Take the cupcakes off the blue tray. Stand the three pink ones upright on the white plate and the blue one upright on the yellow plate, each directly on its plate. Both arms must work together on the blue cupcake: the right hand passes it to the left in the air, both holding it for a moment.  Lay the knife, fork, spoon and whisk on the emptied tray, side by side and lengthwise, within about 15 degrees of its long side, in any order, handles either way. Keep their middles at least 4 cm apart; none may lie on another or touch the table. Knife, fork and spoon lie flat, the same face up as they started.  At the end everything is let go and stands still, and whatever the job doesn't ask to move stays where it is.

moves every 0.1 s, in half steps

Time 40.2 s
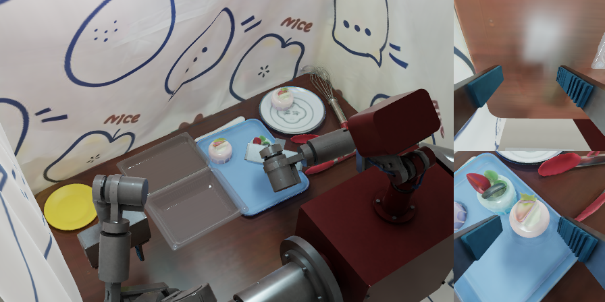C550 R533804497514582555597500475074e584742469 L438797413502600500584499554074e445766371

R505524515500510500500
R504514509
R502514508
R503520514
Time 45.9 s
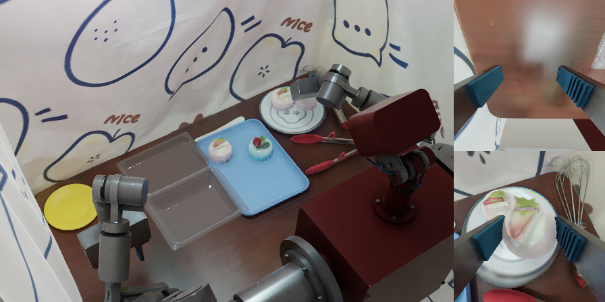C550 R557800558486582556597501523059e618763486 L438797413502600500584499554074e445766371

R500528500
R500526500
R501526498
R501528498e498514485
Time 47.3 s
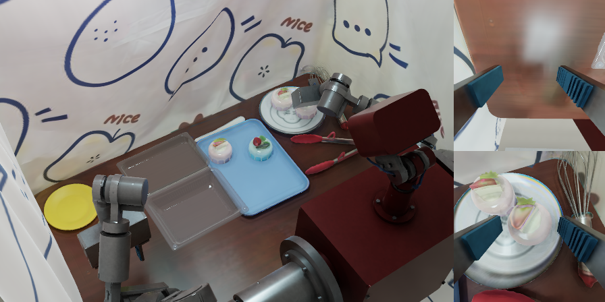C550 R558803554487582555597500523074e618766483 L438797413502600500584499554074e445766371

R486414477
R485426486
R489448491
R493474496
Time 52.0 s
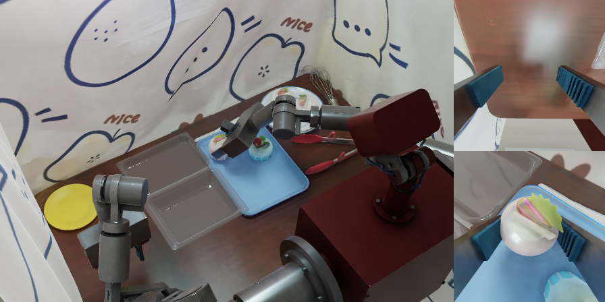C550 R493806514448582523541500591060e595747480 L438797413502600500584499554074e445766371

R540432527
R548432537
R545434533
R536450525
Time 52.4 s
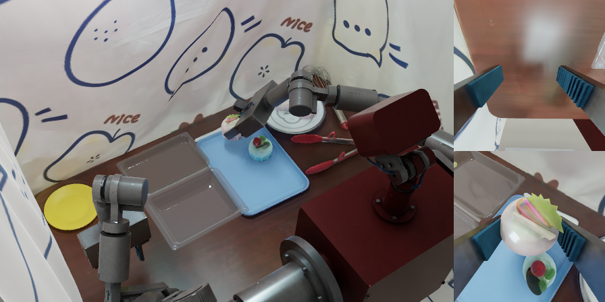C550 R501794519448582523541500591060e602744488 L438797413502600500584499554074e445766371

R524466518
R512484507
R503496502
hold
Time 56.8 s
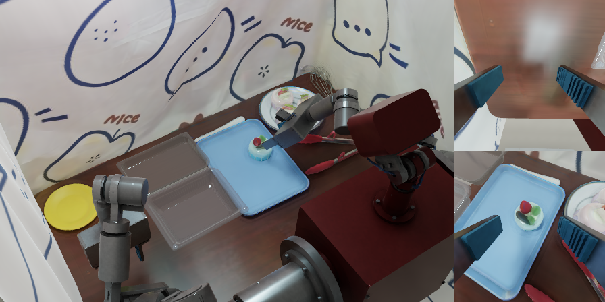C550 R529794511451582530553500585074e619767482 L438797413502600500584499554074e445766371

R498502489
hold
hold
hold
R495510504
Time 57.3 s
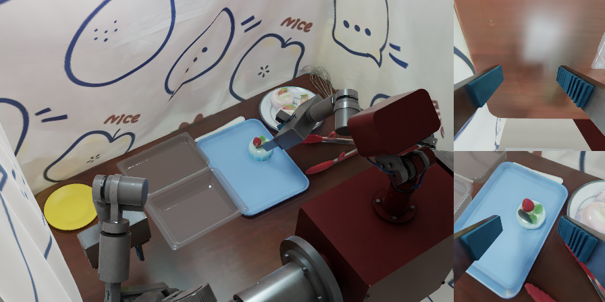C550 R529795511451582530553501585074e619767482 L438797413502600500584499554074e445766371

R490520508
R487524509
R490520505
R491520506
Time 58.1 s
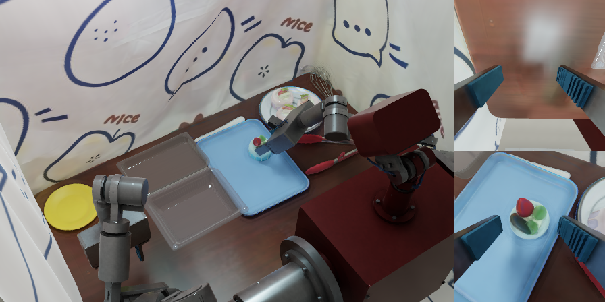C550 R524804515451582530553501585074e619767482 L438797413502600500584499554074e445766371

R486522508
R486522508
R486524508
R487520509e500492507
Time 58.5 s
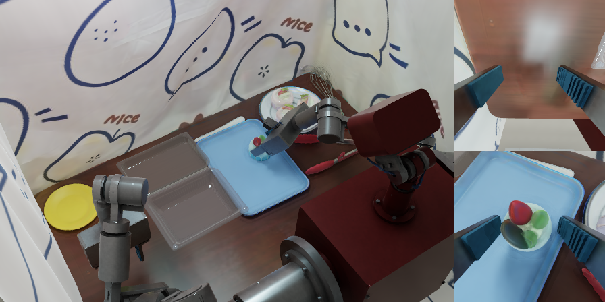C550 R522808517451582530553501585074e618767482 L438797413502600500584499554074e445766371

R494510506500500500495e504492509
R499500502502500501495
R500500500500500500493
R500502500500500500493
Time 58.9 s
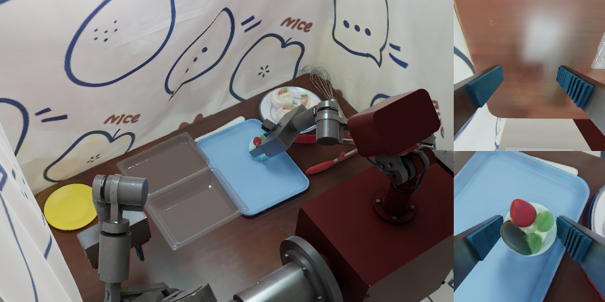C550 R521809517451582530553500585066e618766483 L438797413502600500584499554074e445766371

R500500500500500500493
R500500500500500500493
R500500500500500500493
R500500500500500500493
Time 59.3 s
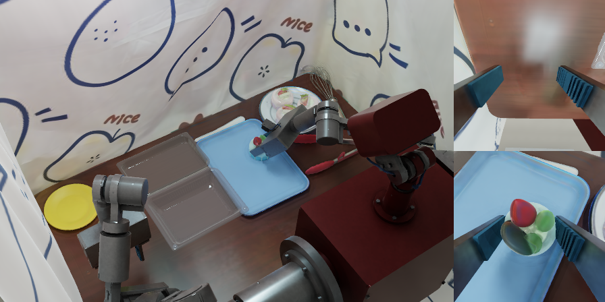C550 R521809517451582530553500585059e618766483 L438797413502600500584499554074e445766371

R500500500500500500493
R500500500500500500495
R500500500500500500506
R502474497
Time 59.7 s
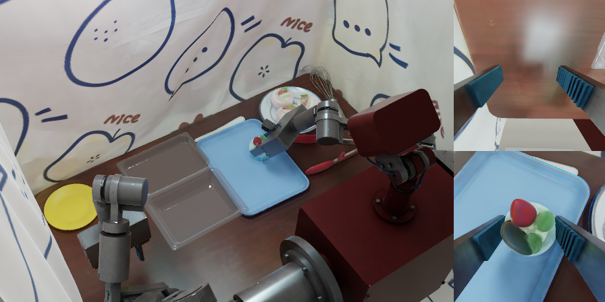C550 R521809516451582530553500585059e618766483 L438797413502600500584499554074e445766371

R502446494
R504420479
R509408463
R510404459
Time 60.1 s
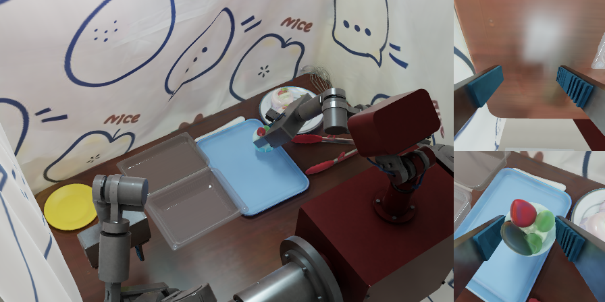C550 R523795513452582530553500585059e616762485 L438797413502600500584499554074e445766371

R511404457
R508426465
R504446474e468492487
R501474487e478502486
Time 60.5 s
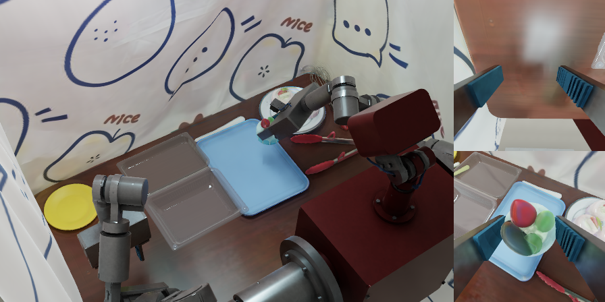C550 R524778505451582530553500585059e610757486 L438797413502600500584499554074e445766371

R499494494
hold
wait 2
L503502507503502499500e500502500
L511506524508510498500e503504499
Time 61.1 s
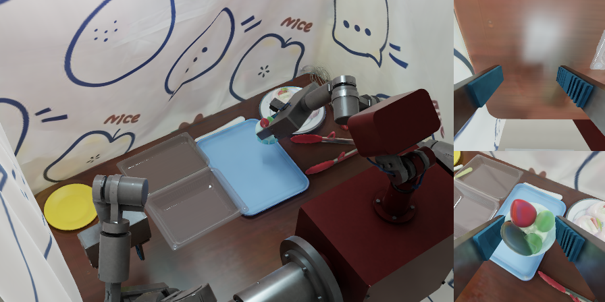C550 R524777505451581530553500585059e609757485 L439797414502600501585498553074e445767371

L522510547517518499500e508508498
L536512570525526497500e511512498
L549512588531534496500e514516497
L561508598537538497500e516518494
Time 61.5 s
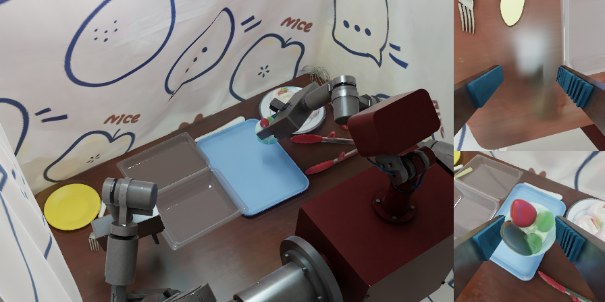C550 R524777505451581530553500585059e609757485 L447800430506598521594487532074e448769370

L571500604542542498500e517520492
L583488604546544498500e520520491
L590478602548542499500e521522492
L592468594548540499500e521520492
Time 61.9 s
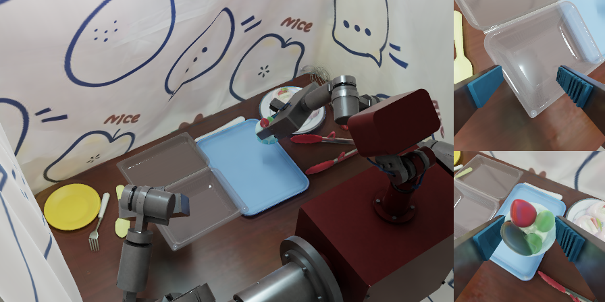C550 R524777505451581530553500585059e609757485 L465796452518585549598482495074e452774368

L592458582548538499500e520518491
L587452569545532500500e520518491
L577452554539526501500e517516492
L564456541533522500500e513512494
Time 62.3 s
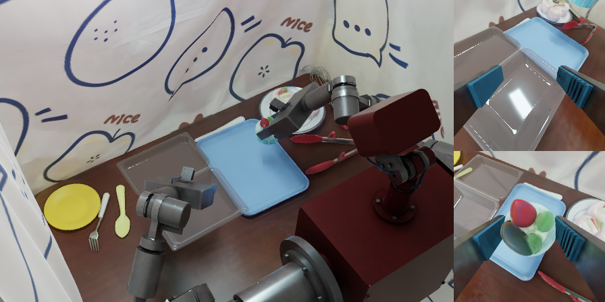C550 R524777505451581530553500585059e609757485 L482787466531567567594489468074e455777366

L548466528524516499500e510510495
L528480515514508500500e507506497
L511492505504502500500e504502498
hold
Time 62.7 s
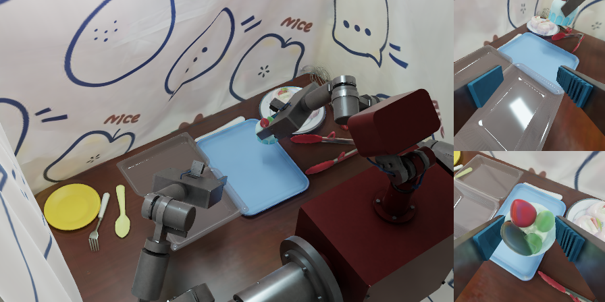C550 R524777505451581530553500585059e609757485 L487783469535561571592492461074e457778366

hold
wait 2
L507500507503502499500e503502499
L527500522509506496500e510506499
L551498539519510493500e523512501
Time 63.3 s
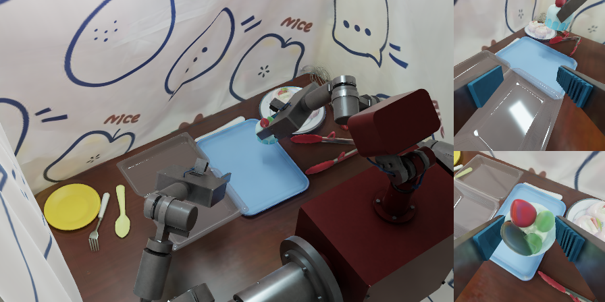C550 R524777505451581530553500585059e609757485 L491782473538556574591493458074e458779366

L571498552523512491500e531516503
L582496557527512491500e536516506
L583492555530512490500e540516504
L578490549529510492500e540514504
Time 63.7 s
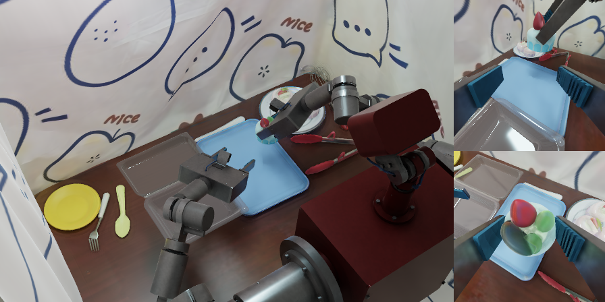C550 R524777505451581530553500585059e609757485 L508781484548538579586497449074e465782367

L566488542526506493500e537512505
L552490530520502494500e529510502
L532496518512500496500e518506502
L513498506e506502502
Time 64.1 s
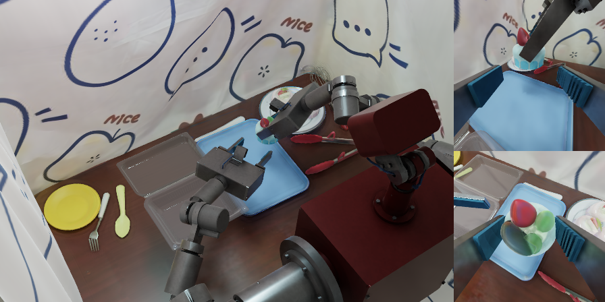C550 R524777505451581530553500585059e609757485 L517779490551526582585500448074e471784367

hold
hold
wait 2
L505500510
L511500521
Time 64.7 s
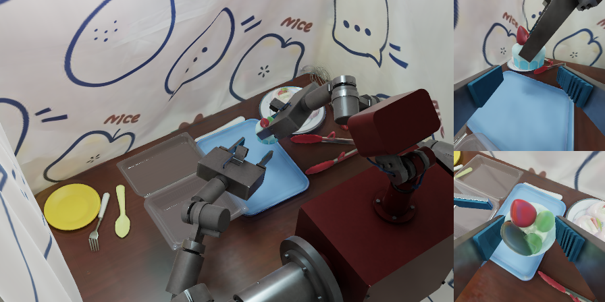C550 R524777505451581530553500585059e609757485 L518780491551526582585500448074e472784368

L514500523
L511496516
L509498515
L511500516
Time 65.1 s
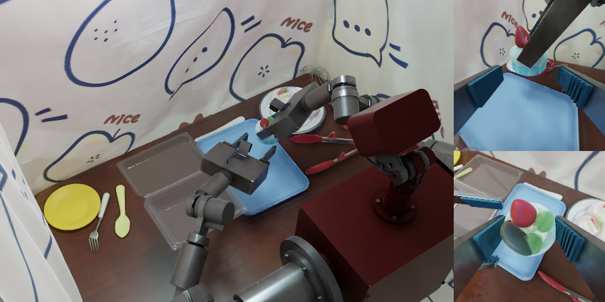C550 R524777505451581530553500585059e609757485 L520780494551526582585500448074e473783371

L511498516
L509498515e492490516
L508498514e489488514
L507500511
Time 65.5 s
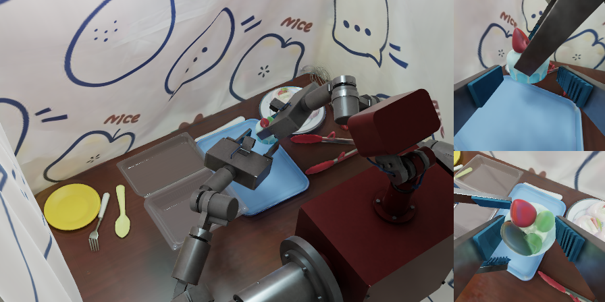C550 R524777505451581530553500585059e609757485 L522779497551526582585500447074e473781374

L505500510
L505498510
L506498509
L505500508
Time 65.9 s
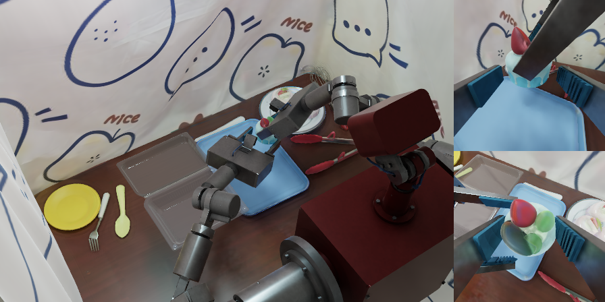C550 R524777505451581530553500585059e609757485 L523780500551526582585500448074e474780376

L505498508e487490509
L505498508e485490509
L503500507
L504502505
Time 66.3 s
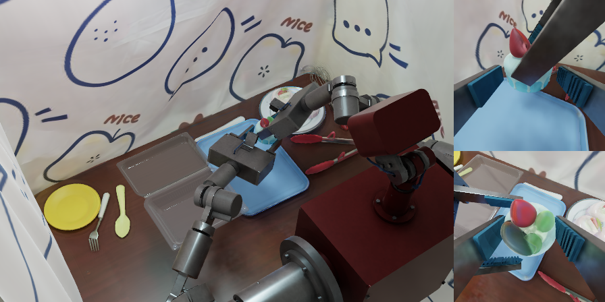C550 R524777505451581530553500585059e609757485 L524780501551526582585500448074e472779378

L502500504
L502498504
L502498504
L502500504
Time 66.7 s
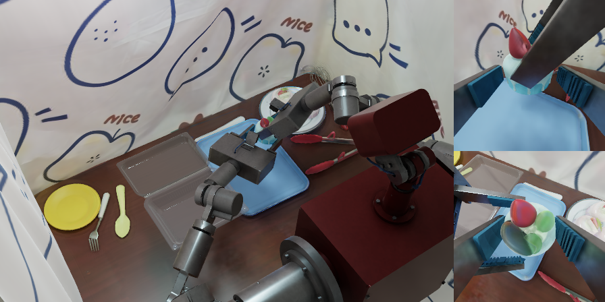C550 R524777505451581530553500585059e609757485 L524780502551526582585500448074e472778378

L502500504e489492507
L504500505e489492507
L501500506
L502500504
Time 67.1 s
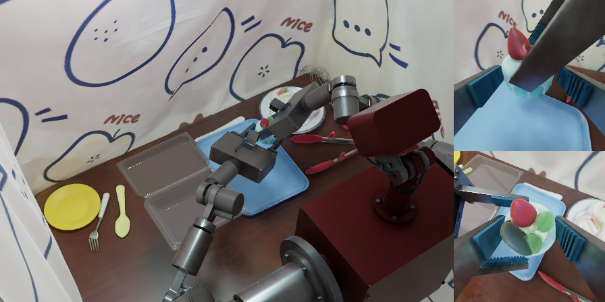C550 R524777505451581530553500585059e609757485 L525780503551526582585500448074e471777379

L502498504
L502500504
L502500504
L502500501500500500495
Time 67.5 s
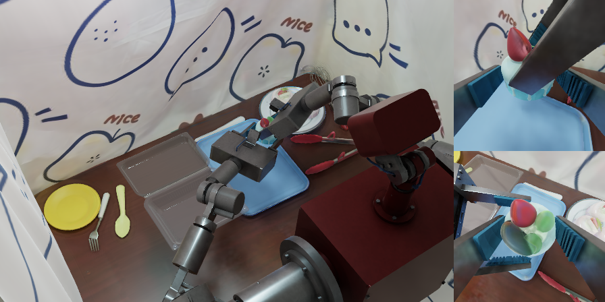C550 R524777505451581530553500585059e609757485 L525780504551526582585500448073e471777380

L502500501500500500495
L500500500500500500493
L500498500500502500493
L500500500500500500493
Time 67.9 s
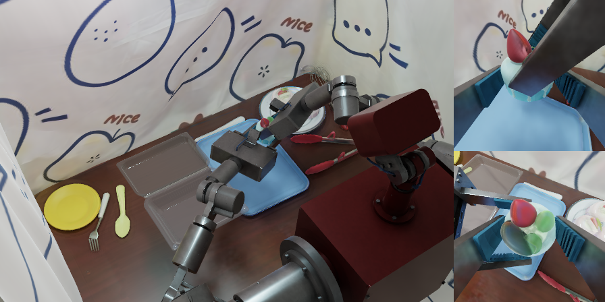C550 R524777505451582530553500585059e609757485 L525779504551526582585500447064e471777380

L500500500500500500493
L500500500500500500493
L500500500500500500493
L500500500500500500493
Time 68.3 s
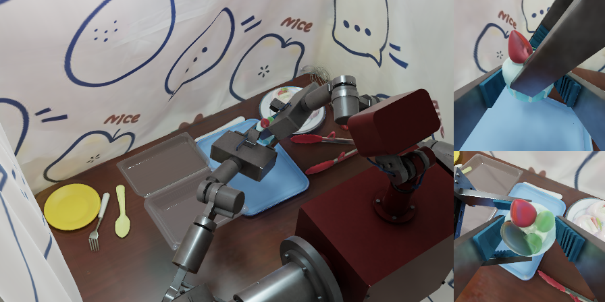C550 R524777505451582530553500585059e609757485 L525779504551526582585500447059e471777380

L500500500500500500495
L500500500500500500495
L500500500500500500506
hold
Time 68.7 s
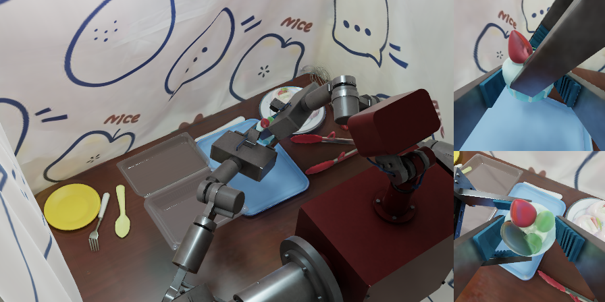C550 R524777505451582530553500585059e609757485 L525779504551526582585500447059e471777380

hold
hold
R500500500500500500515
R500500500500500500515
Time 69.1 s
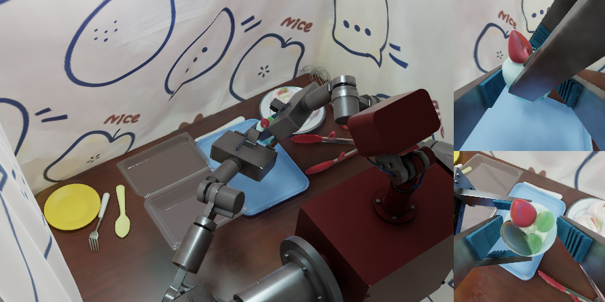C550 R524777505451582530553500585071e609757485 L525779504551526582585500447059e471777380

R500500500500500500506
hold
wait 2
R511484493
R520470487
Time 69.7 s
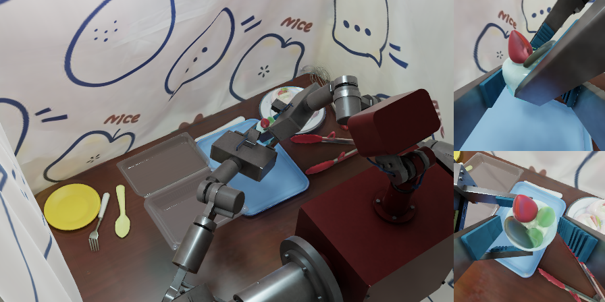C550 R526776503451582530553500585074e609757485 L525779504551526582585500447059e471777380

R524464484505500508500
R524460484511500516500
R522466488513500520500e522540481
R521470489513500520500e523544474
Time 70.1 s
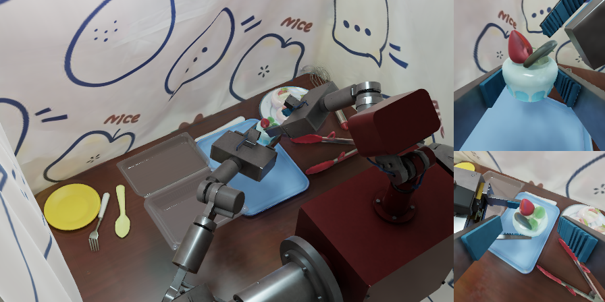C550 R530767501442573536553500585074e612761484 L525779504551526582585500447059e471777380

R517478492511500516495
R511484493507500511495
R507494497503500507493
R500498500501500503493
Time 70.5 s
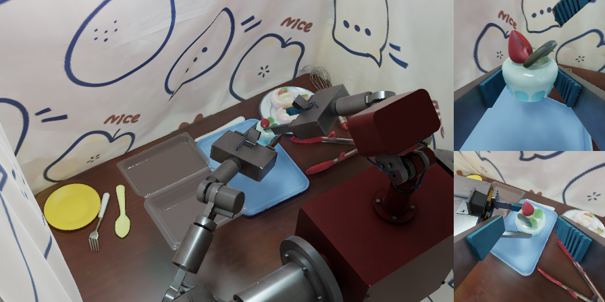C550 R532765499437567539552500585067e615765482 L525779504551526582585500447059e471777380

R500500500500500500493
R500500500500500500493
R500500500500500500493
R500500500500500500493
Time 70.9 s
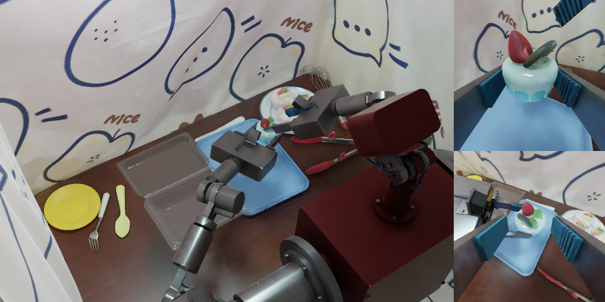C550 R532765499436567539552500585056e616765482 L525779504551526582585500447059e471777380

R500500500500500500493
R500500500500500500493
R500500500500500500493
R500500500500500500493
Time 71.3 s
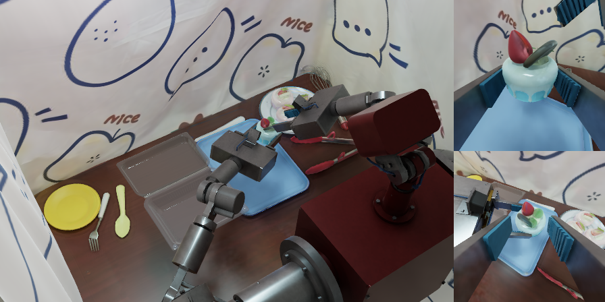C550 R532765499436567539552500585046e616765482 L525779504551526582585500447059e471777380

R500500500500500500493
R500500500500500500493
R500500500500500500493
R500500500500500500493
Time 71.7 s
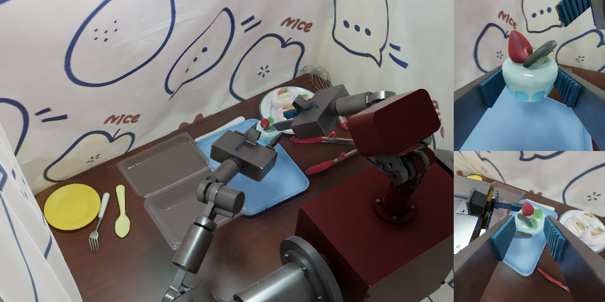C550 R532765499436567539552500585036e616765482 L525779504551526582585500447059e471777380

R500500500500500500493
R500500500500500500493
R500500500500500500493
R500500500500500500493
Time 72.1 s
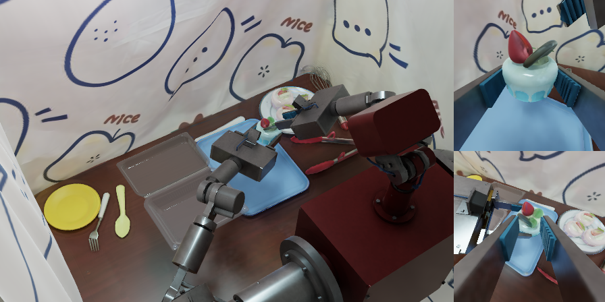C550 R532765499436567539552500585026e616765482 L525779504551526582585500447059e471777380

R500500500500500500493
R500500500500500500493
R500500500500500500493
R500500500500500500493
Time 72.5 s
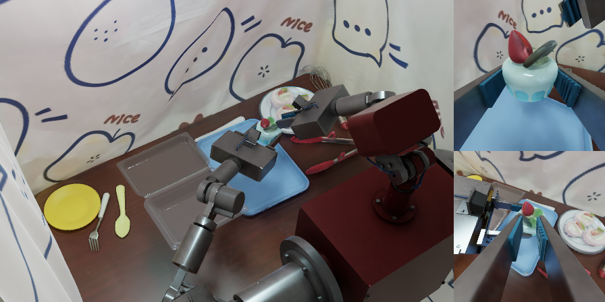C550 R532765499436567539552500585016e616765482 L525779504551526582585500447059e471777380

R500500500500500500493
R500500500500500500494
R500500500500500500495
hold
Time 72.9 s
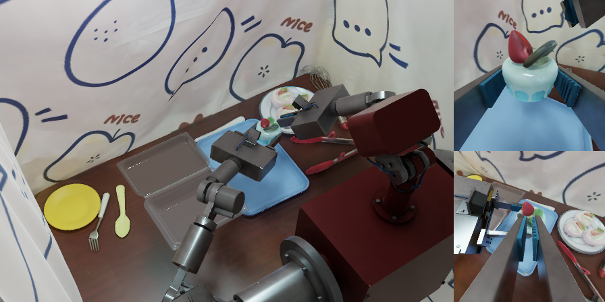C550 R532765499436567539552500585007e616765482 L525779504551526582585500447059e471777380

hold
L482500505500496500500e499502497
L434506515500484496500e499508487
L370514522500470493500e495516473
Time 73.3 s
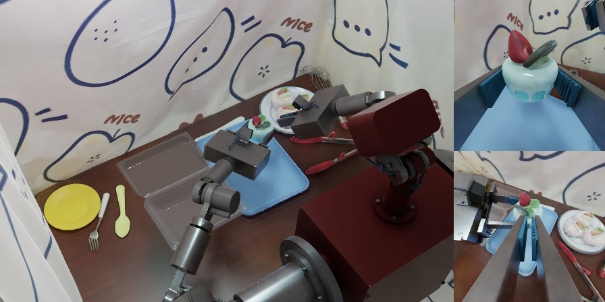C550 R532765499436567539552500585006e616765482 L516779506545524586589499454059e471778378

L308528519501456491500e494522461
L260540502501446491500e497526448
L226554473499440494500e499526442
L207562440498436496500e499526438
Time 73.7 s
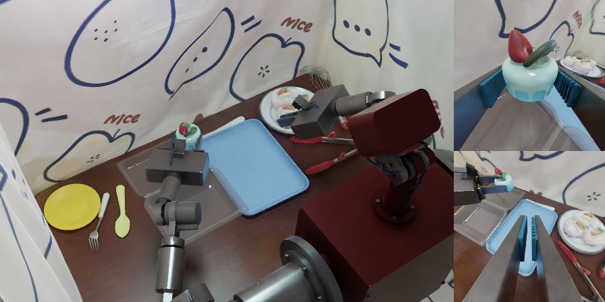C550 R532765499436567539552500585006e616765482 L472787506514523596599494487059e470783369

L209566403497436501500e500524436
L227564375495438504500e505520437
L261556358494444506500e506516442
L306542361495454508500e505512451
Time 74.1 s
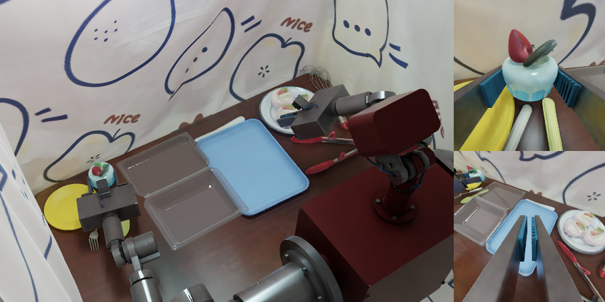C550 R532765499436567539552500585006e616765482 L409801478466526591593497535059e471787356

L360528385496466507500e503508462
L420516428498480503500e502504478
L472506473499492502500e501502491
L494500494
